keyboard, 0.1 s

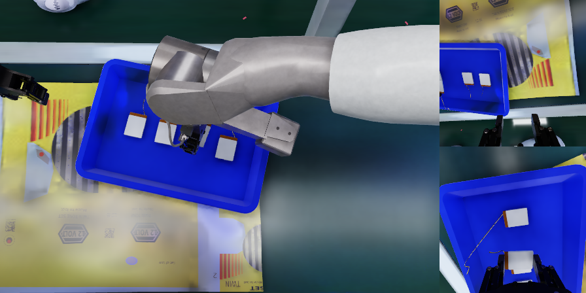R -31 782 193, 0 100 1, -36 1 -93, 41. L -270 674 220, 21 98 0, -95 20 22, 41. Camera 854, 0 98 21, 100 0 0

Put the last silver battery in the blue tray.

R> a1 f12 s1 q1 x11 L> x1
